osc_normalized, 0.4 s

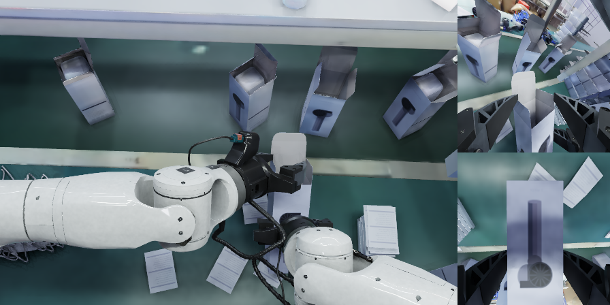R 335 -219 124, 47 9 -88, -6 100 7, 67. L 414 -203 217, 51 -60 -62, -39 -80 46, 74. Camera 129 -117 969, 37 2 -93, 4 -100 0

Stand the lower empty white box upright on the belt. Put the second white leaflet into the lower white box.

[0.000, 0.000, 0.000, 0.000, 0.000, 0.000, -0.41, -0.052, 0.250, 0.113, 0.000, 0.000, 0.000, -0.66]
